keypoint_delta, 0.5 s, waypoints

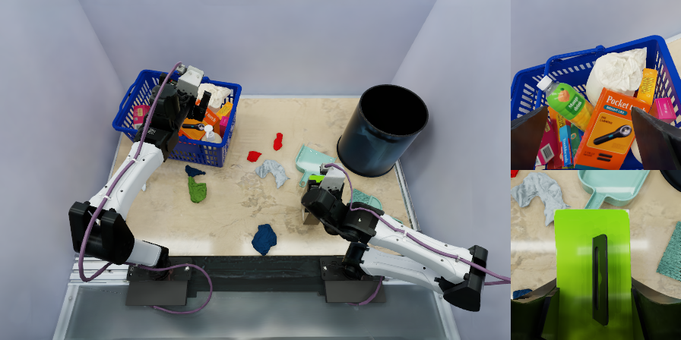R 196 806 352, -1 58 82, 100 2 -1, 48. L -203 652 619, 14 22 97, 92 33 -21, 89. Camera 978, 1 88 48, 100 -1 0

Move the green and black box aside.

R553510505542501500455499502 L500500500
